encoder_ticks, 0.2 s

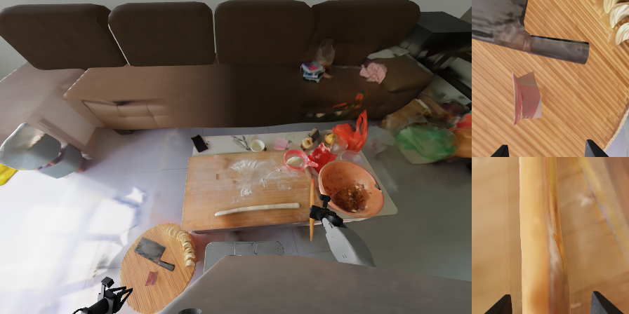R joints 29 -24 -1 95 -42 -35 -21, 336 -407 476, 45 -15 -88, -29 -96 1, 45. L joints -47 19 36 -69 3 4 61, -17 577 442, 38 -37 -85, -17 -93 33, 42. Torso joints -405. Base. Camera 158 59 1377, 52 -1 -86, -1 -100 0
2378,1780,2040,3128,1566,1652,1811,45,1508,2262,2457,1260,2082,2095,2744,42,-405,0,0,2048

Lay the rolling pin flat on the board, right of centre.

2360,1780,2046,3100,1572,1664,1821,45,1508,2262,2457,1260,2082,2095,2744,44,-405,0,0,2048
